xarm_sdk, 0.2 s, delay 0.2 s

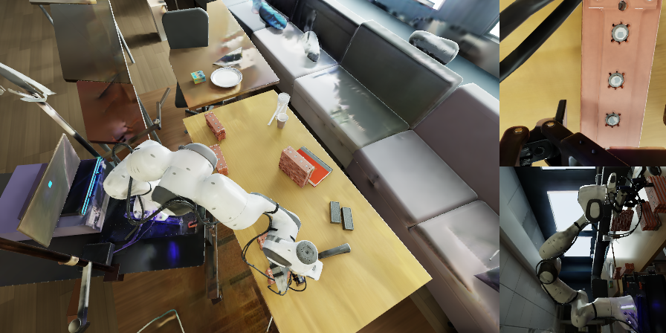R 578 -355 112, 1 0 -100, -22 98 0, 89. Camera 379 -481 1173, 6 53 -84, 100 -10 1
arm.set_servo_cartesian([577.9, -354.9, 111.7, -180.0, 0.6, -167.6])
arm.set_gripper_position(850)

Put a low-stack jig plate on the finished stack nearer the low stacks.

arm.set_servo_cartesian([561.2, -279.4, 153.7, -180.1, 0.1, -172.6])
